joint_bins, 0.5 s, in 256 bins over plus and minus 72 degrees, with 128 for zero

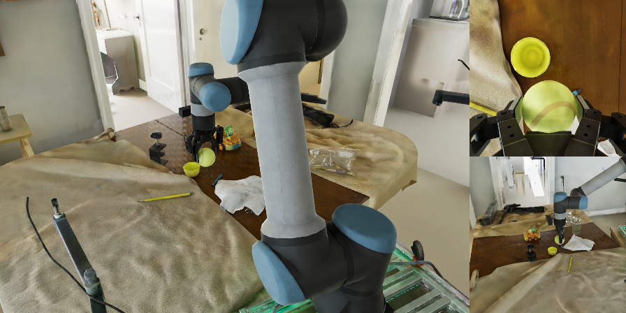R joints -185 -66 101 -125 -90 -15, 602 80 92, -1 0 -100, 17 -98 0, 61. Camera -331 437 652, 78 -39 -49, -45 -89 0

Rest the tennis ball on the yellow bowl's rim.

129 128 127 129 128 129 61
